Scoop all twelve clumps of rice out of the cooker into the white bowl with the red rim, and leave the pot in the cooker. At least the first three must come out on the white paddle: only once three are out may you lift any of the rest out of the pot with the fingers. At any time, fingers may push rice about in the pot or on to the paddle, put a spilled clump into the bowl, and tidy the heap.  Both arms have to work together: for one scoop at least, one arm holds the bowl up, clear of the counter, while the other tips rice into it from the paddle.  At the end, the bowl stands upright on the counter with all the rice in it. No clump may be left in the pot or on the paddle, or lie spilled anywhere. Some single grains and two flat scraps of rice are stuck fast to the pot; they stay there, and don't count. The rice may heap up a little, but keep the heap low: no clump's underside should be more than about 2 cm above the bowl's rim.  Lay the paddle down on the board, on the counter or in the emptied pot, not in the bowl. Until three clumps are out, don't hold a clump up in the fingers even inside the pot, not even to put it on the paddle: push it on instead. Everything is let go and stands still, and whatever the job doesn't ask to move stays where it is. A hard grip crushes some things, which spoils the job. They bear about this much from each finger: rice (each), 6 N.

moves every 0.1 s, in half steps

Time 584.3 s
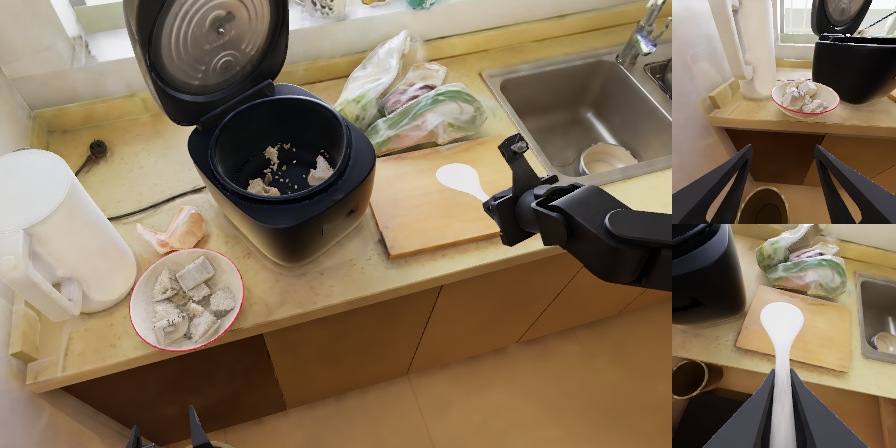C557 R559650358472573562588494547016e638593304 L444675284467524591594500534070e482664166

R409372484484486491490
R395388482478484489490
R378404492475482486490
R376422504472486481490
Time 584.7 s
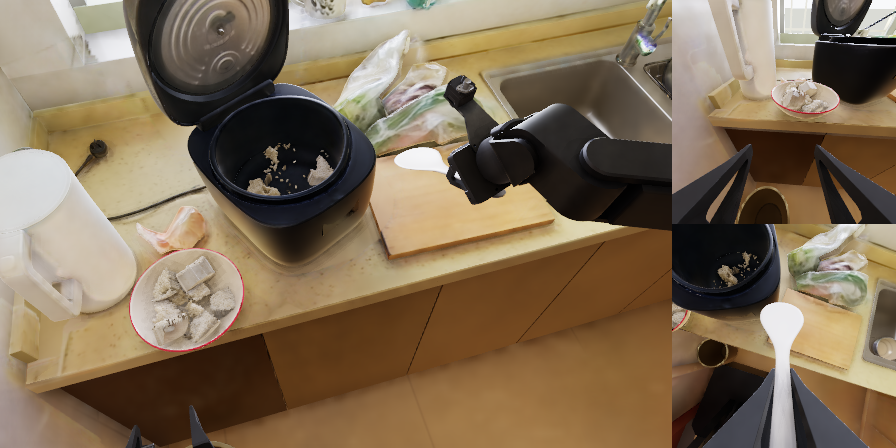C557 R538629354475587543582495557016e623582316 L444675284467524591594500534070e482664166

R373438513473488480490e363446571
R373446515476488483490e359444555
R375464508479488486490
R377468506485486487490
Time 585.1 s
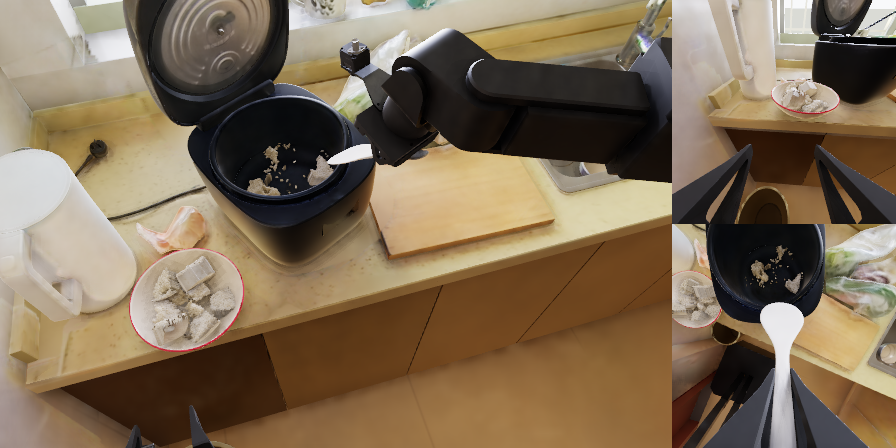C557 R513620353482595524574497568016e596572327 L444675284467524591594500534070e482664166

R377486493484484489490
R378492492484486489490e367460507
R376490491486486490490e364456496
R377480500493486490490
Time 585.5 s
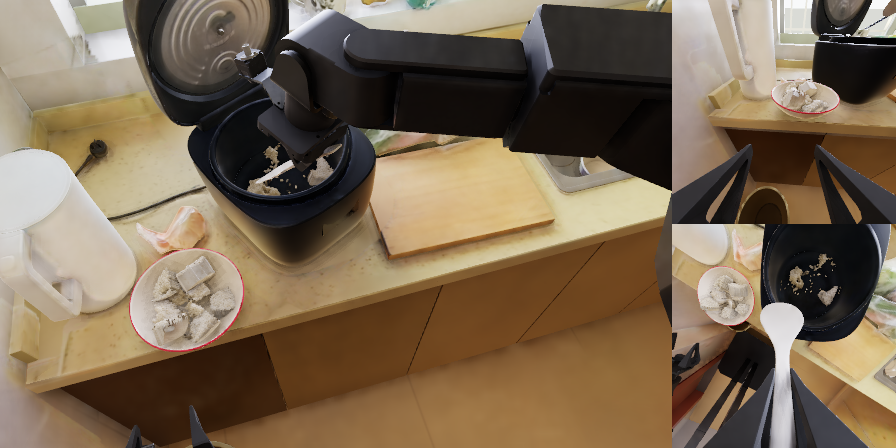C557 R488619349487599511563500578016e572566329 L444675284467524591594500534070e482664166

R428490504493494494490
R478498510
R514500517500506500490
R513500514
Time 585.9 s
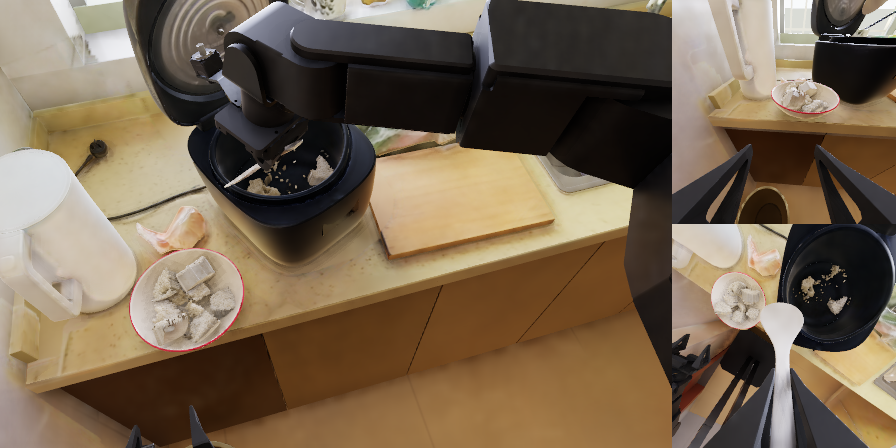C557 R480618348488599509561500579016e562565328 L444675284467524591594500534070e482664166

R512500510
R510500507
R508498507
R505498506
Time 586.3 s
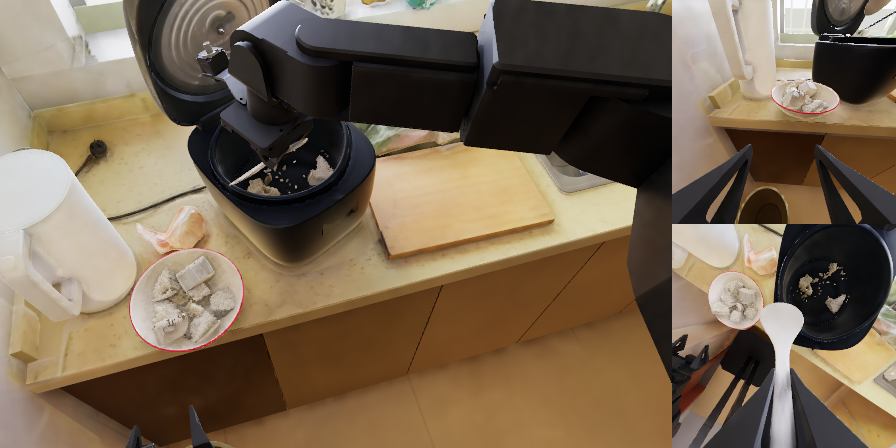C557 R482618349488599508562501579016e563565328 L444675284467524591594500534070e482664166

hold
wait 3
R519520535496502499490
R537542567492504498490
R547576576488512497490
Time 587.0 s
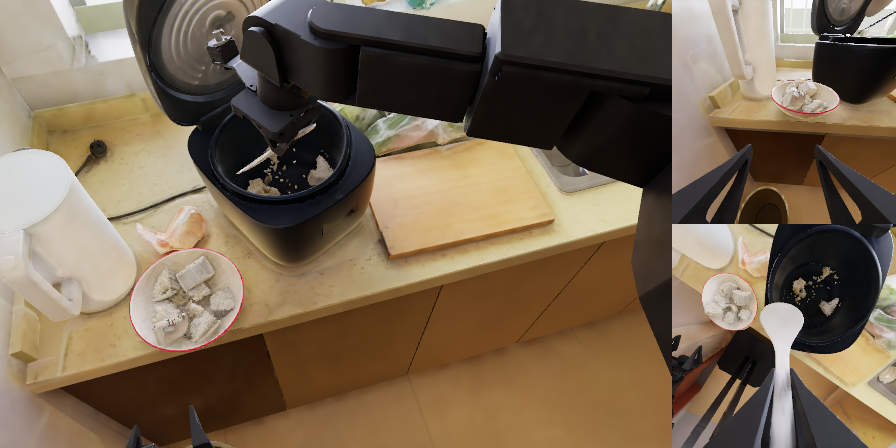C557 R485620357488599508562501579016e564566328 L444675284467524591594500534070e482664166

R543608560487512496490e504542509
R526628526485506496490e490548507
R521622512490506493490
R493598517474500482490
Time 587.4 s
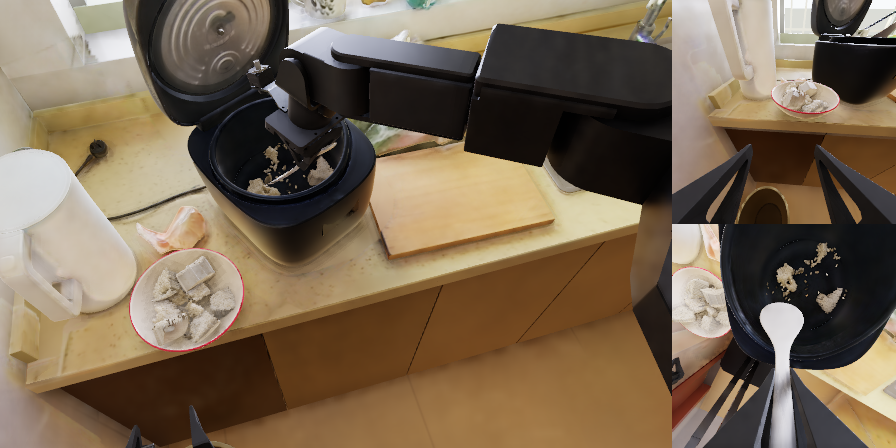C557 R491639364492600498565506576016e562573329 L444675284467524591594500534070e482664166

R474582524458494465490
R459542528477502479490
R471524513488504490490e415518477
R496522507497508497490
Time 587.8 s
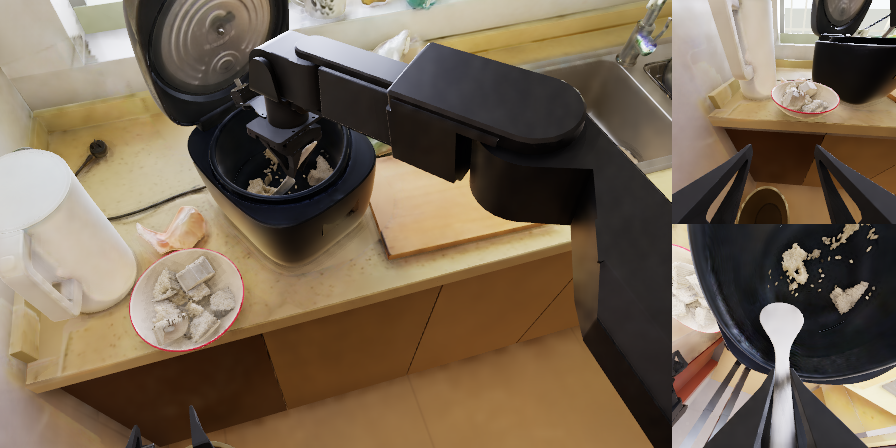C557 R485645366503599485564510577016e544578325 L444675284467524591594500534070e482664166

R510518503
R502514494
R502512494
R502512494
R502512494
R501512496
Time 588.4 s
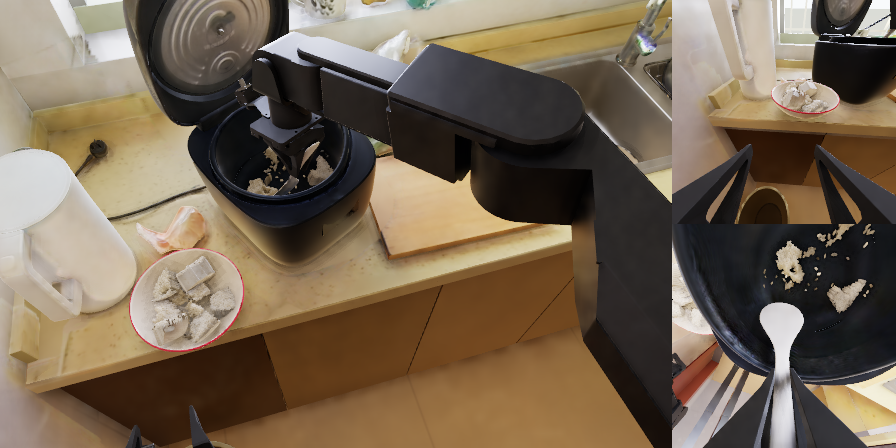C557 R486646367504599485565509575016e544579325 L444675284467524591594500534070e482664166

R501510496
R499504498
hold
hold
R499506502498498501490
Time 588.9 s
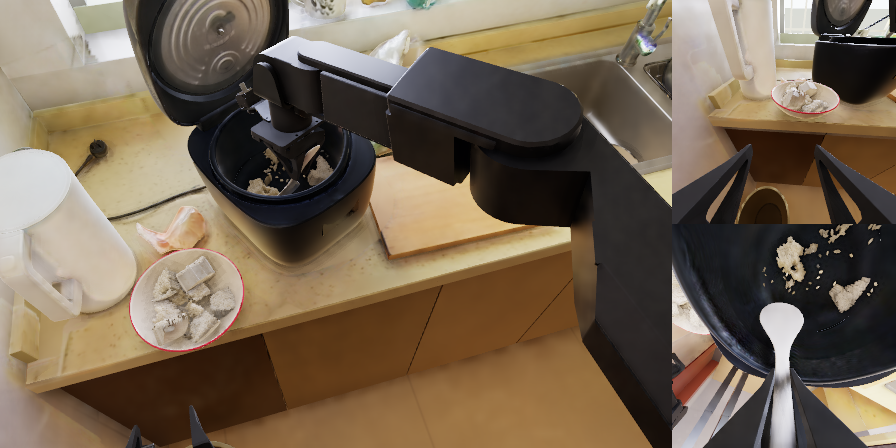C557 R487647367504599484564510576016e544580325 L444675284467524591594500534070e482664166

R501510502
R501514504497502503490
R498516501496500505490
R497514503494502505490e485500494
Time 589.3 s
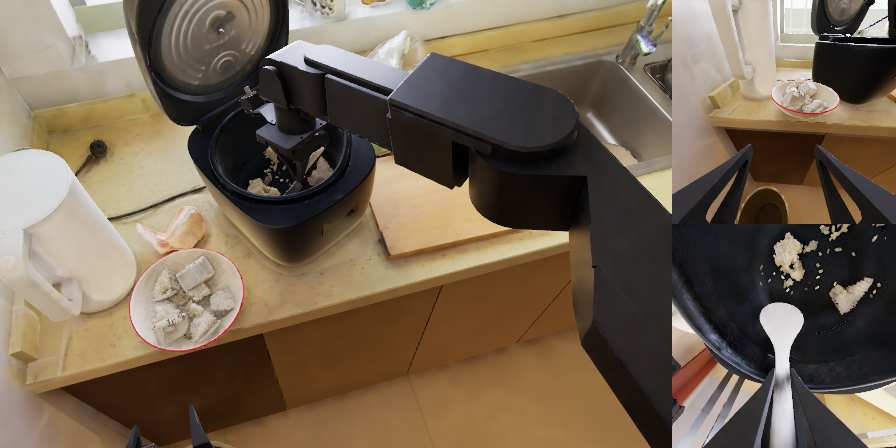C557 R488650368502598481564513576016e544581325 L444675284467524591594500534070e482664166

R498512501494502505490e481498493
R503510511502500501490
R491506504501498504490
R489506501498500506490
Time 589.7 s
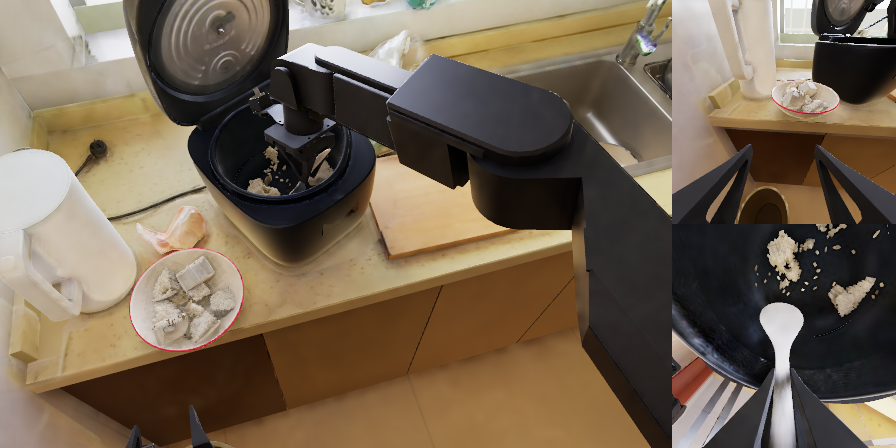C557 R490652370500598481564515575016e543582325 L444675284467524591594500534070e482664166

R488514497496500505490
R487516494496500505490
R483514493498500506490
R479510494500500506490
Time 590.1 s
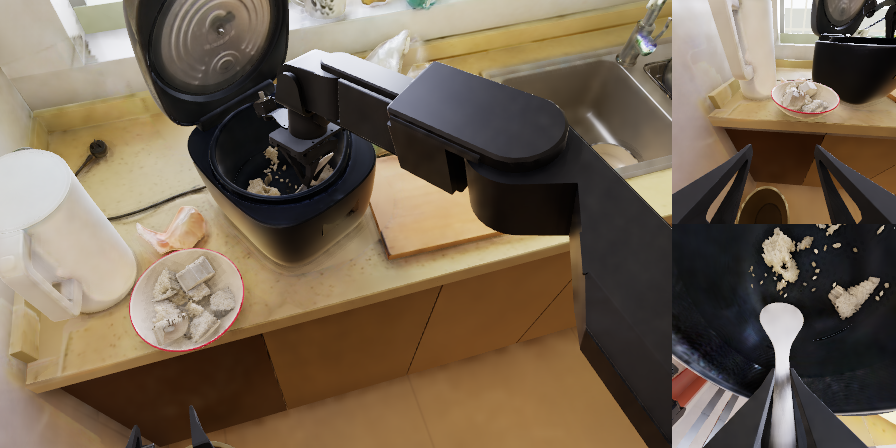C557 R490655371498598480565516574016e543584325 L444675284467524591594500534070e482664166

R479510494e481502493
R481510494e479502492
R484510499505498504490
R482510499506500508490
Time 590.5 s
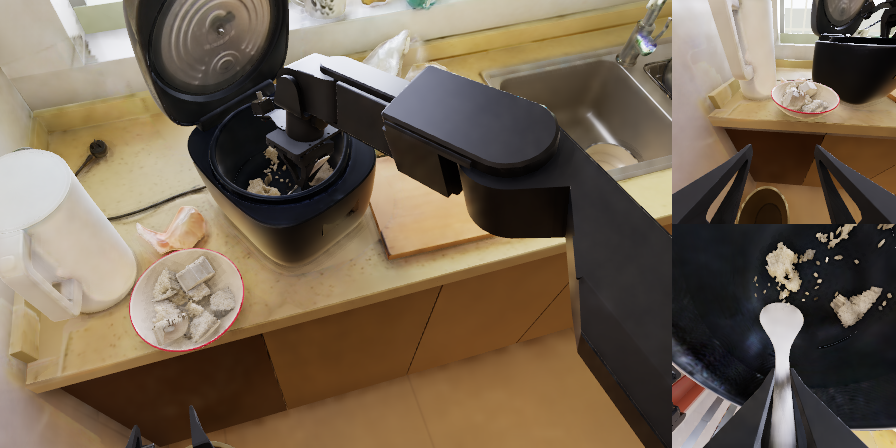C557 R487657371493598482565518574016e542585325 L444675284467524591594500534070e482664166

R488508499507500504490
R492508500507498504490
R493506502510498503490
R493506502510500501490
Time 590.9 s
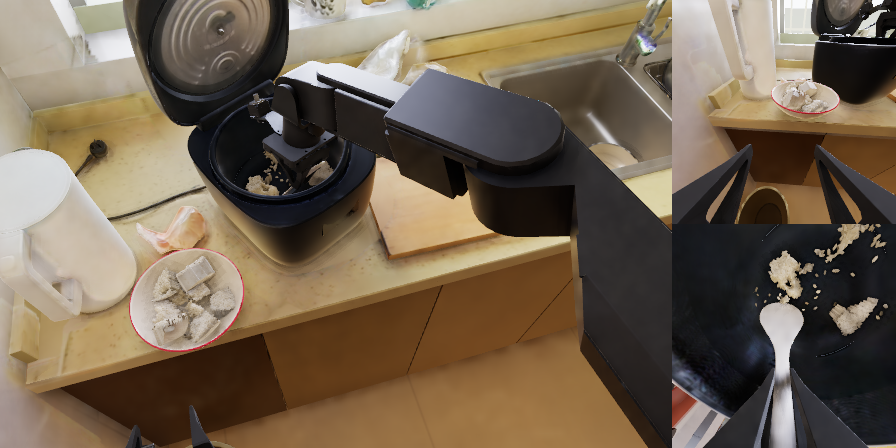C557 R486659372490599488565515575016e543585325 L444675284467524591594500534071e482664166

R490504499510498503490
R489502501511498505490
R492500506508498507490
R500500500500500500490
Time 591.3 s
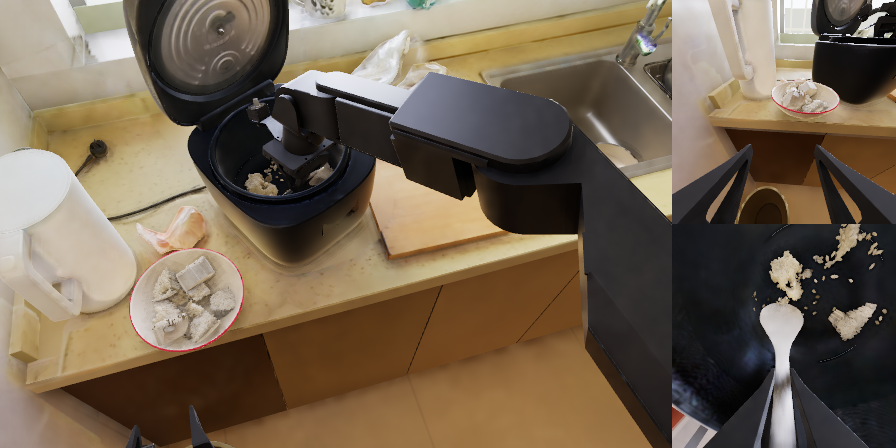C557 R485661372489599493564513576016e545585326 L444675284467524591594500534071e482664166

R500500500500500500490
R496500499
R497500497
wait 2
R493498502
R488500507501498498490
R485506508504500499490
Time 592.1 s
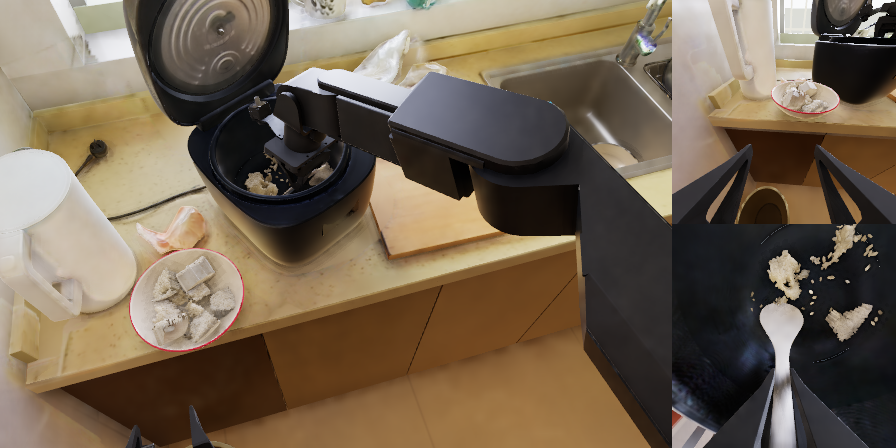C557 R485661374489599493564512576016e544585325 L444675284467524591594500534071e482664166

R479510502508502502490
R478514498507500506490
R500500500500500500490
R500500500
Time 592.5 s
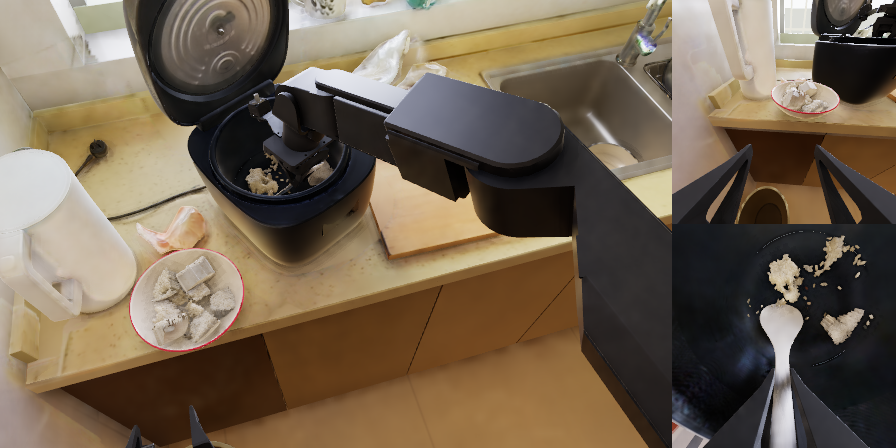C557 R485661375488599496565510575016e543585325 L444675284467524591594500534071e482664166

hold
R494502498
R496502499
R494502498
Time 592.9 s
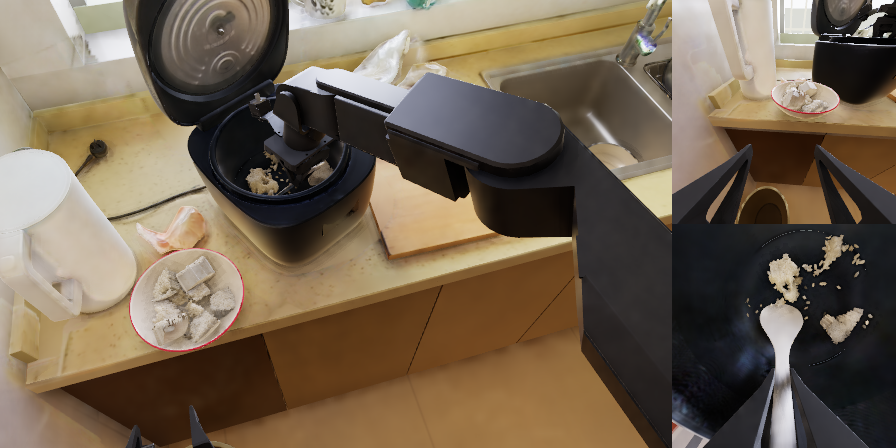C557 R485661375489599496565510575016e543585325 L444675284467524591594500534071e482664166

R495502496
R495502496
R493500496
R493502496
R492498498
R494496498
R494492500
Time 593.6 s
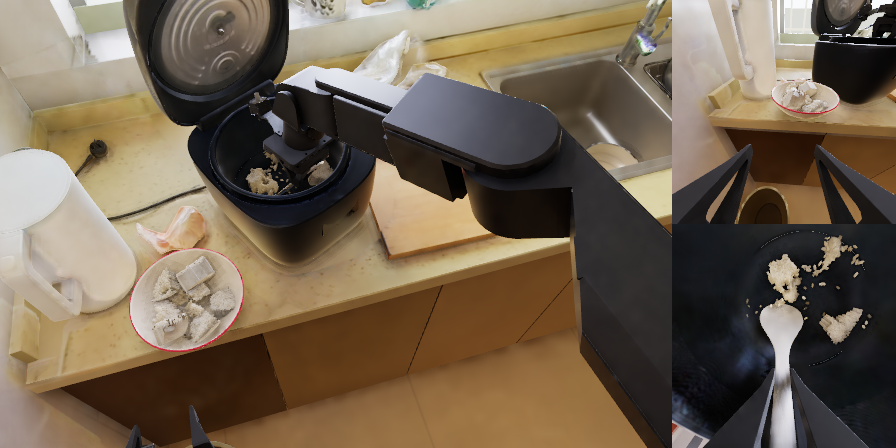C557 R485661376489599496566510575016e542585325 L444675284467524591594500534071e482664166

R494488500
R491484502
R491482504
R490478505
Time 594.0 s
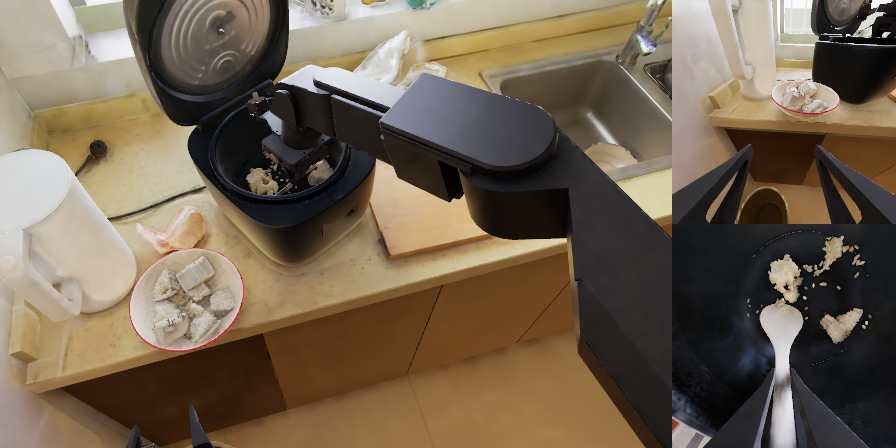C557 R485661375490599496565510575016e541585325 L444675284467524591594500534071e482664166

R492478506
R492482506
R493484504
R493484504
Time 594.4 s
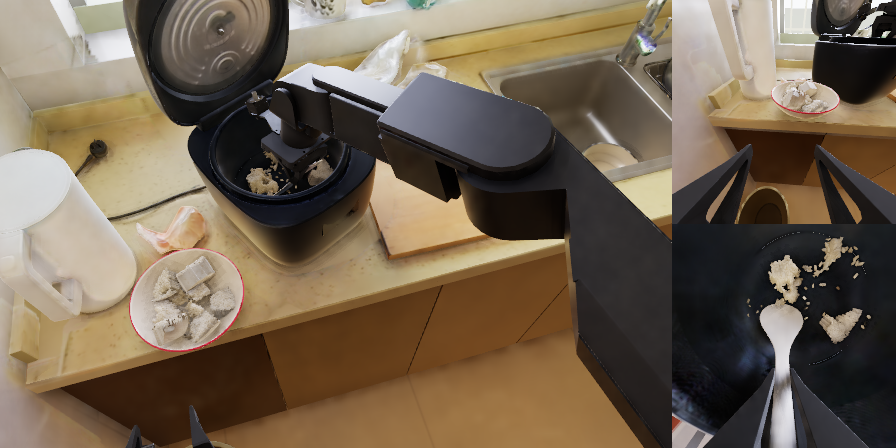C557 R485660376490599496565510575016e541585324 L444675284467524591594500534071e482664166

R493484502
R493484502
R495486503
R495484503
R495486503
R496488505
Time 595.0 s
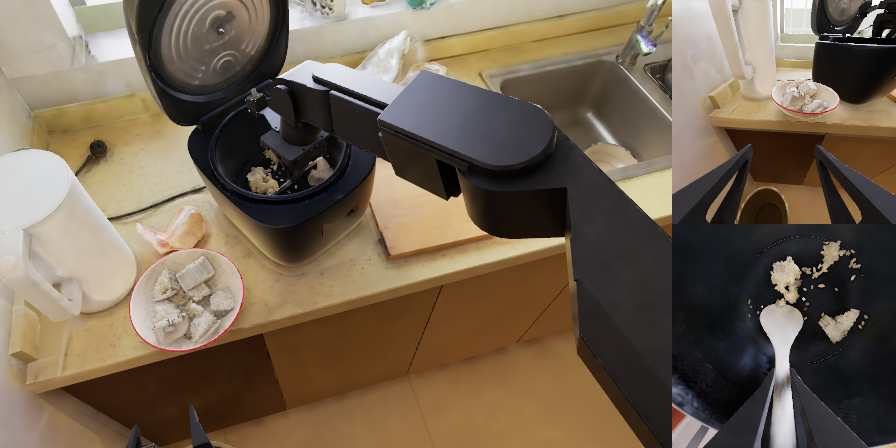C557 R484659376490599496565510575016e541585324 L444675284467524591594500534071e482664166

R497494503
R498496501
R496498499
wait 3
R501500496507500506490
R505502491513502512490
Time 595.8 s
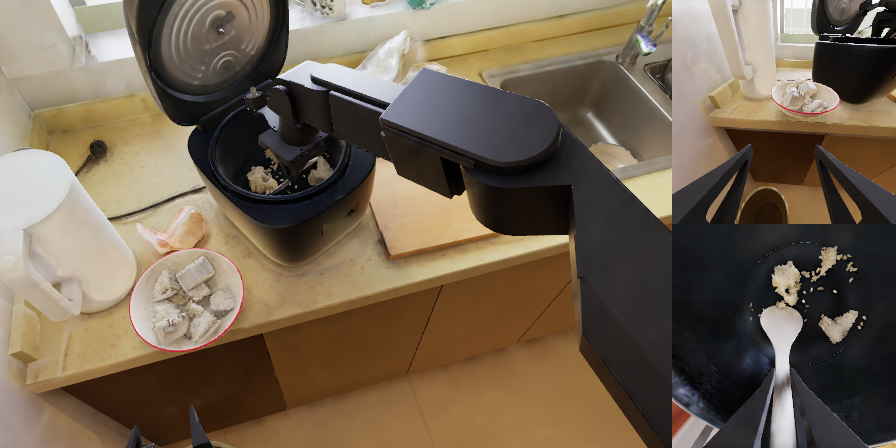C557 R484659376487599499567510574016e542584325 L444675284467524591594500534071e482664166

R500500500500500500490
R500500500500500500490
R491504508507508504490
R509512496
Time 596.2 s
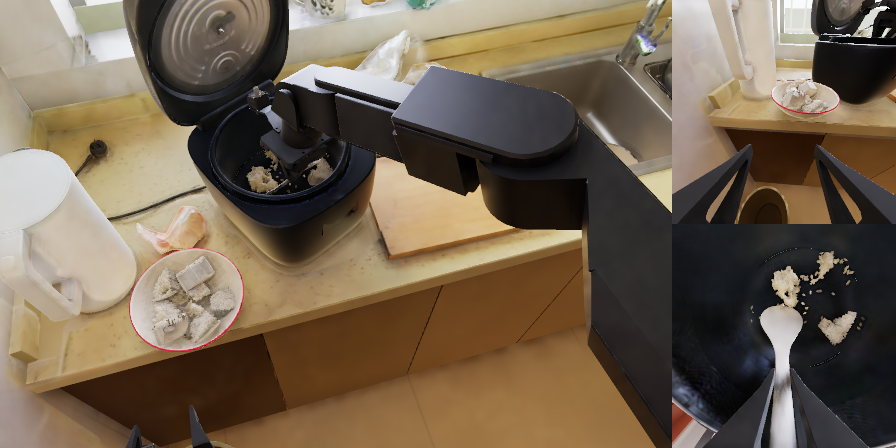C557 R484659376485599501567510573016e545583326 L444675284467524591594500534071e482664166

R509506498
R510506501
R508506500
R508506500
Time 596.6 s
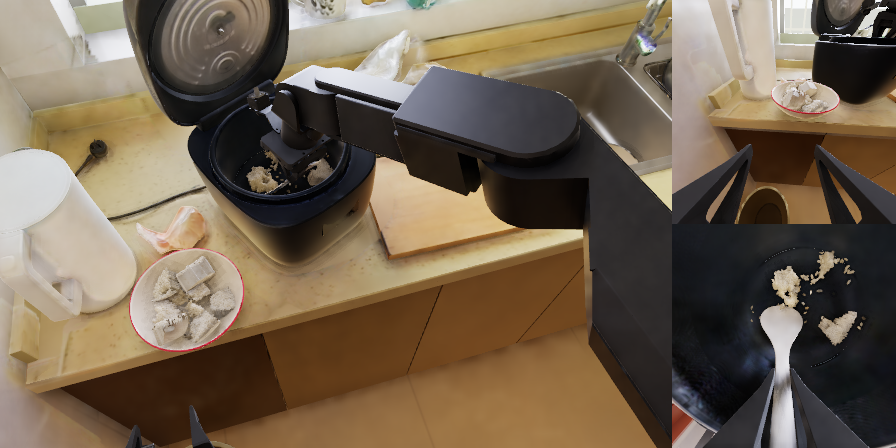C557 R484659376485599501568510573016e546583326 L444675284467524591594500534071e482664166

R508504500
R506504500
R506504502
R506504502
R506504502
R509506498500504506490
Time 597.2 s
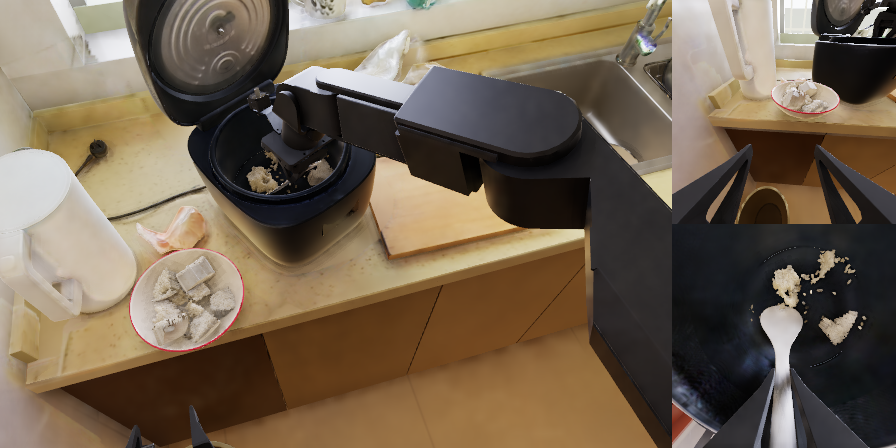C557 R484659375484599501567510573016e547583326 L444675284467524591594500534071e482664166

R512506495502510513490
R514506494502508513490
R507500492495506511490
R498498491491508510490
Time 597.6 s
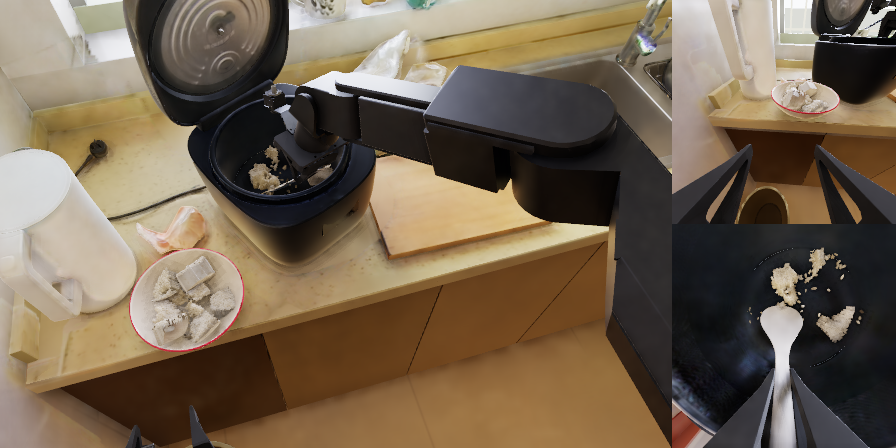C557 R486659376476597503571516568016e554583328 L444675284467524591594500534071e482664166

R497496495491508508490
R499498496490506507490
R501502496492506506490
R502504499496508505490
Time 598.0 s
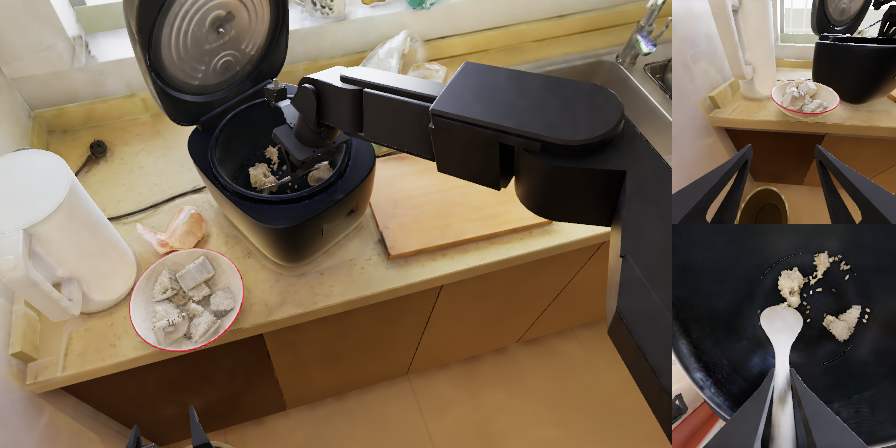C557 R485657375471596500573523565016e556583329 L444675284467524591594500534071e482664166

R506506500498506501490
R507508498
R502510494
R502510494
R502510494
R502508494
R501508496
R501508496
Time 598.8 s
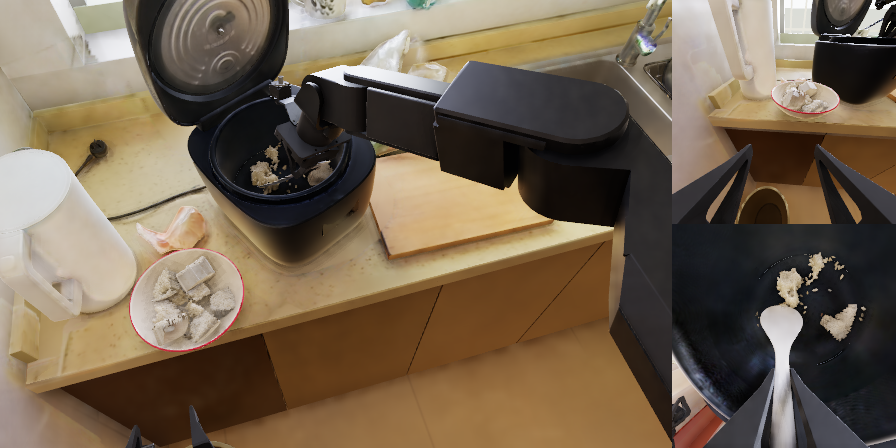C557 R486656376470595500574523563016e557583329 L444675284467524591594500534071e482664166

R501508496
R501506496
R501504498
hold
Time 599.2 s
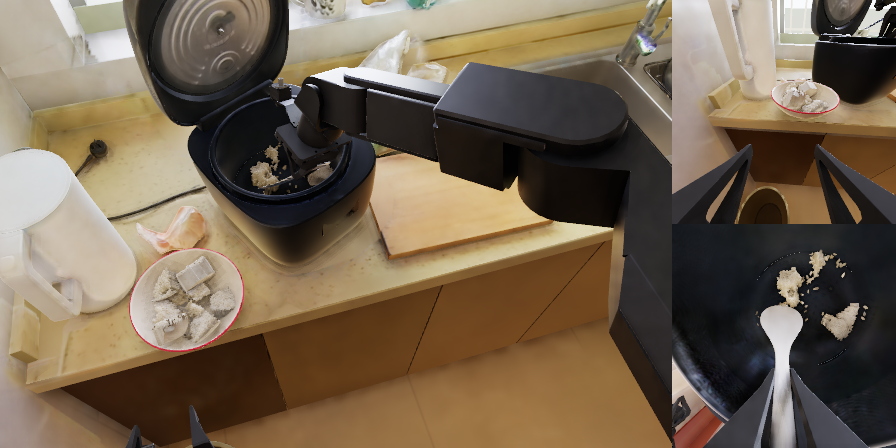C557 R486657375470595500574523563016e557583329 L444675284467524591594500534071e482664166

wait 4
R497500495500502500490
R495500490501506498490
R490500485501506496490
R487498486501504498490
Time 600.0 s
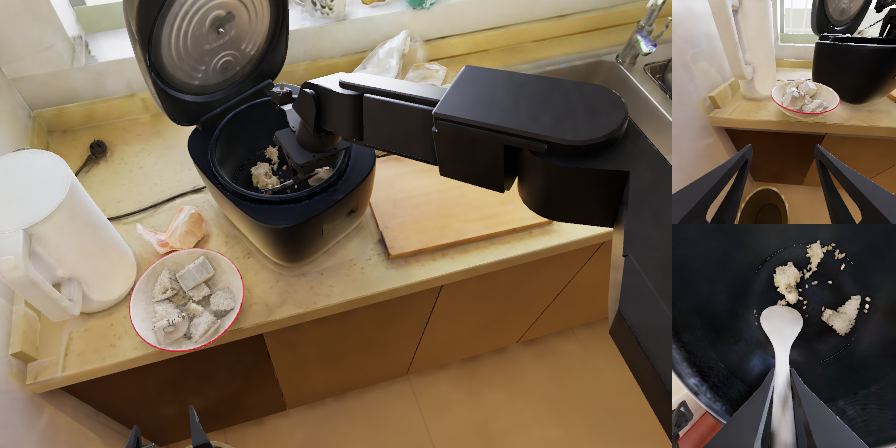C557 R486658374472596501578522559016e556583329 L444675284467524591594500534071e482664166

R485494487499504498490
R483494487497506495490
R475492485497504495490
R468494487497504495490e473510494
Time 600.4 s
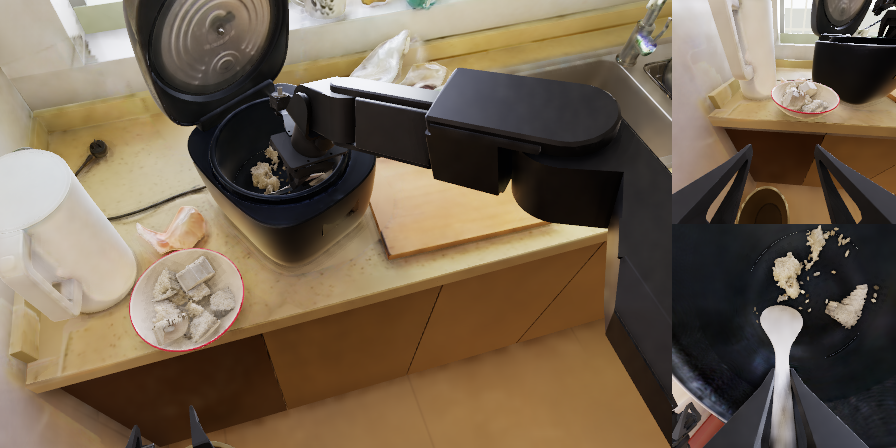C557 R485659371476597499581521555016e555583329 L444675284467524591594500534071e482664166

R471496492497504495490e471512494
R476498497496506501490
R483504501496508499490
R482504505498510499490
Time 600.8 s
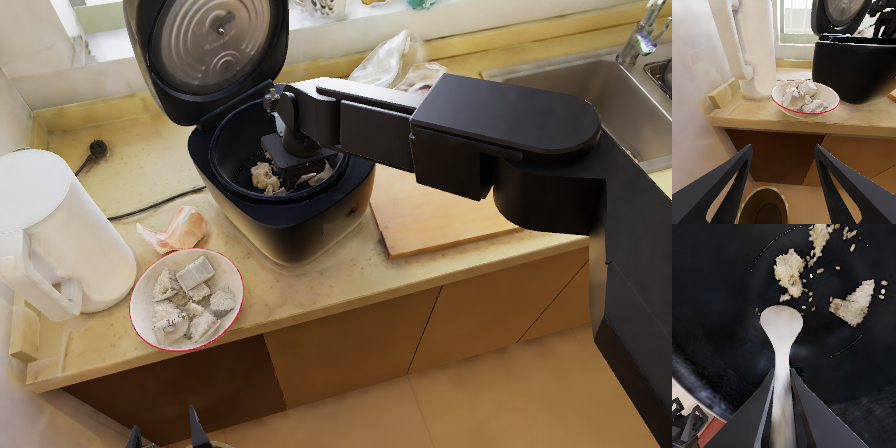C557 R482659371478598498584520550016e551585328 L444675284467524591594500534071e482664166

R483504508498508499490
R486504506498506499490
R495500511
R497498510502504499490
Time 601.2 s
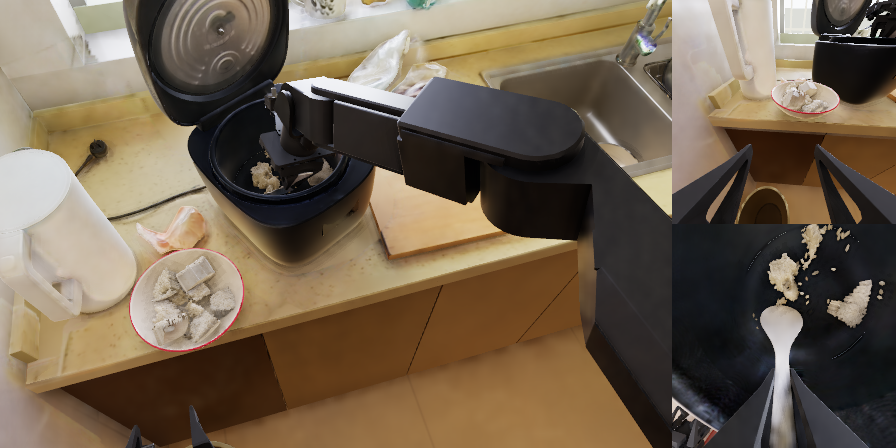C557 R482660373479598498586520546016e548586327 L444675284467524591594500534071e482664166

R498498506505502497490
R501500504507502498490
R501498504507500496490
R503498505508496494490
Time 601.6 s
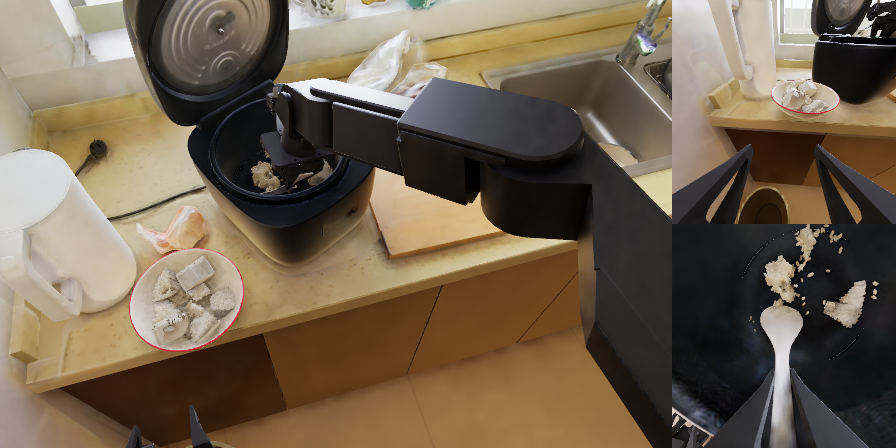C557 R482661374480598500587518545016e548586327 L444675284467524591594500534071e482664166

R507498510510498493490
R505496510510498493490
R508496509510496493490
R509496511510496493490
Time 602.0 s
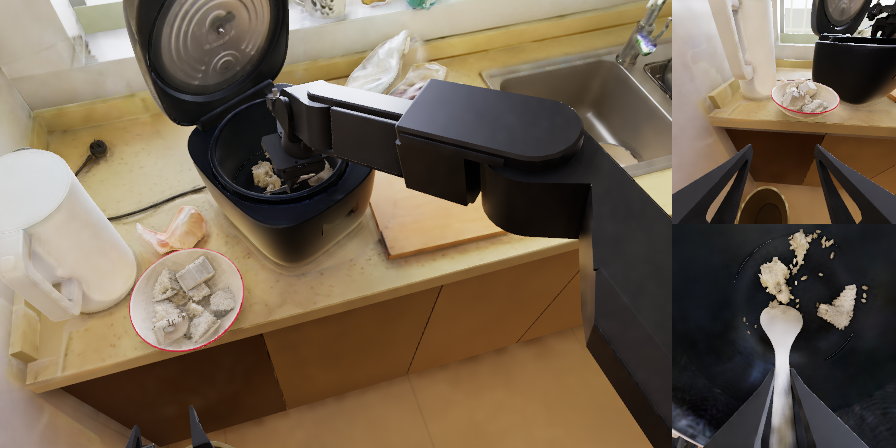C557 R483662375484599505587512547016e548586327 L444675284467524591594500534071e482664166

R509496513510498493490
R500500500500500500490
R500500500500500500490
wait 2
R500494500
R499488498498500501490
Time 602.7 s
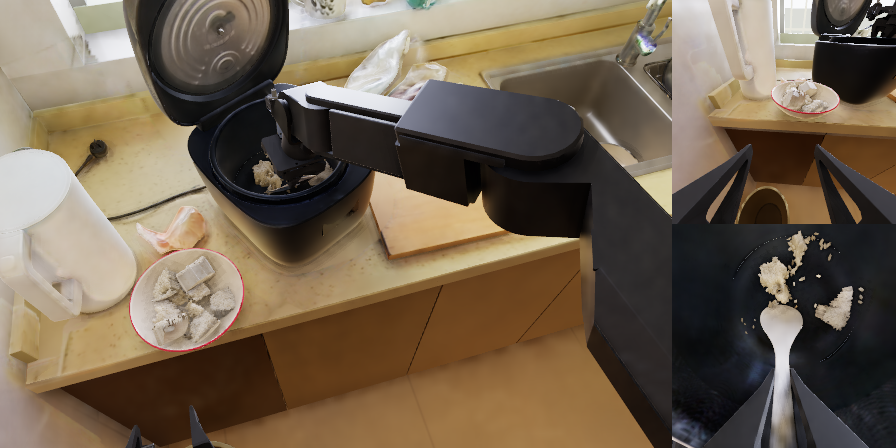C557 R484662375485599506587511548016e547586327 L444675284467524591594500534071e482664166

R497484495
R497480495496500501490
R493480494496500505490
R490480497498500508490
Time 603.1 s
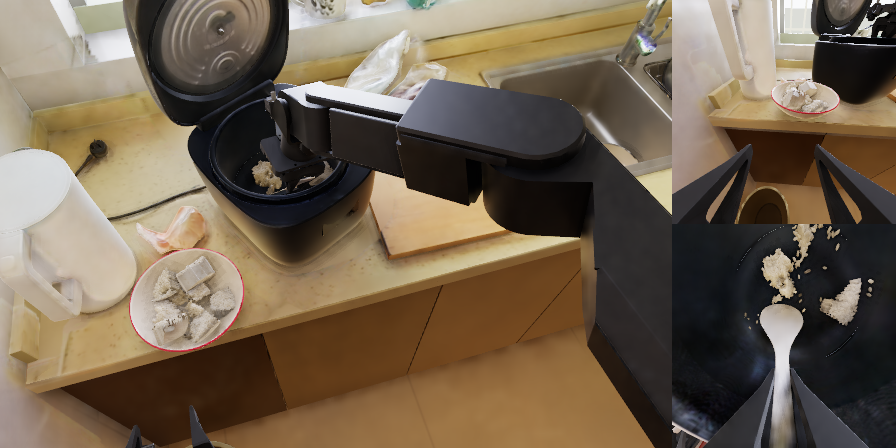C557 R483661372484599502587513547016e548585327 L444675284467524591594500534071e482664166

R490480499500500508490
R489482501500502508490
R485484500497502510490
R487486502498502508490
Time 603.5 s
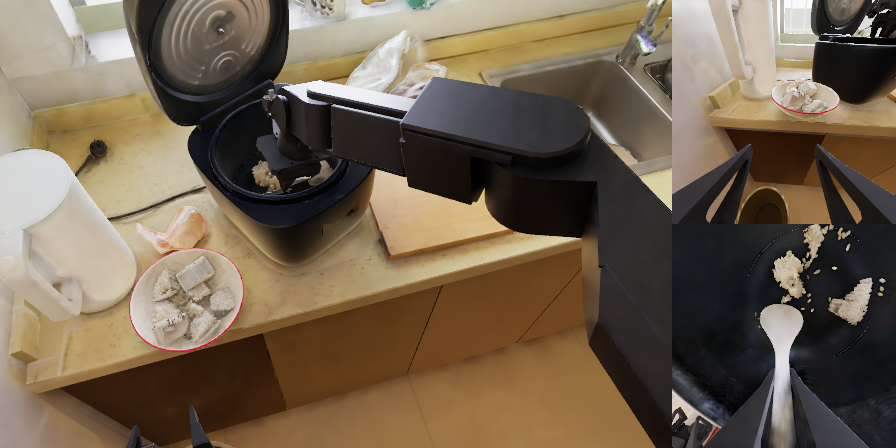C557 R481660371479598500587518546016e549585327 L444675284467524591594500534071e482664166

R488488507498502508490
R485494508498504508490
R483498510496506507490
R482502503496504505490
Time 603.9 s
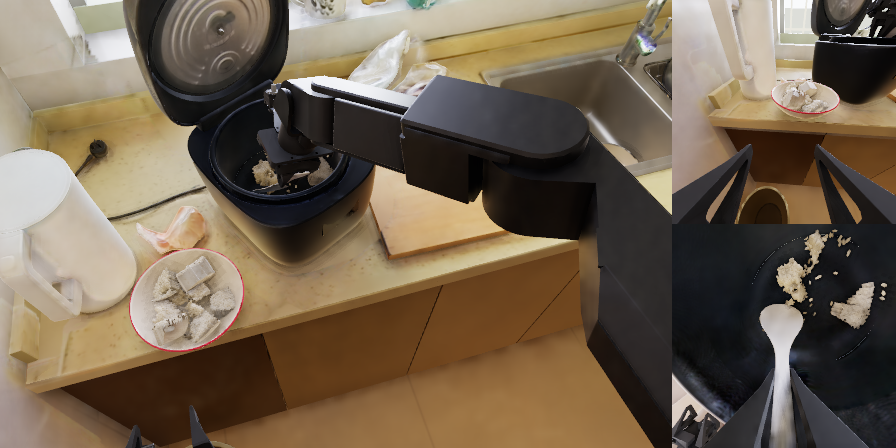C557 R480659373475597498587523544016e549586327 L444675284467524591594500534071e482664166

R480500503501504504490
R484500504505504504490
R488502507508504502490
R500500500500500500490
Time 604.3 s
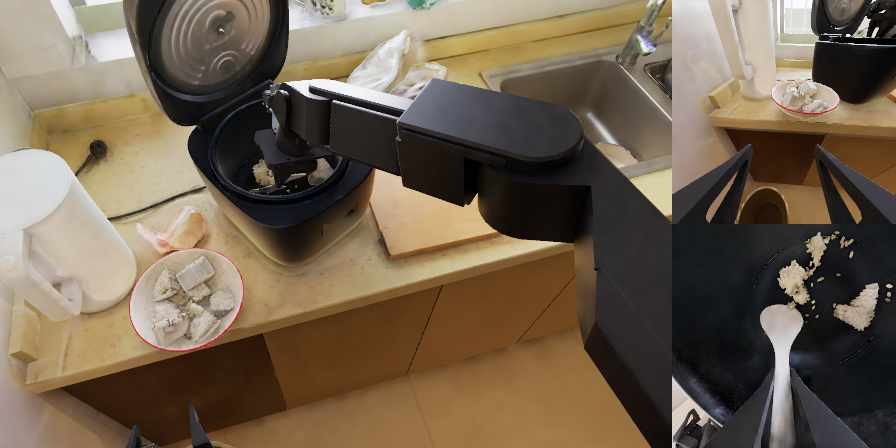C557 R479660373474597500587524542016e548587327 L444675284467524591594500534071e482664166

R500500500500500500490
hold
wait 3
R500496506501500498490
R504494509499500496490
